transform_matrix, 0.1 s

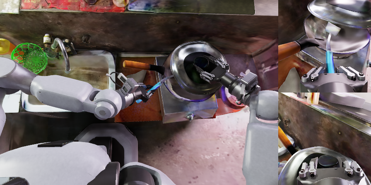R 420 -492 459, 73 46 -51, 63 -75 22, 55. L 330 -312 337, 33 -65 -68, -78 -59 19, 20. Camera 151 -194 1113, 20 -6 -98, -2 -100 6
right matrix: 0.276 0.629 0.727 0.420 0.480 -0.745 0.463 -0.492 0.833 0.222 -0.508 0.459; gripper: 0.055
left matrix: 0.526 -0.784 0.329 0.330 -0.472 -0.591 -0.654 -0.312 0.708 0.189 -0.681 0.337; gripper: 0.020

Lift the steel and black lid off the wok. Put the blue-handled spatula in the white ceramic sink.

right matrix: 0.268 0.629 0.730 0.422 0.480 -0.744 0.464 -0.491 0.835 0.226 -0.501 0.462; gripper: 0.035
left matrix: 0.525 -0.785 0.329 0.330 -0.470 -0.590 -0.657 -0.312 0.710 0.190 -0.678 0.339; gripper: 0.000
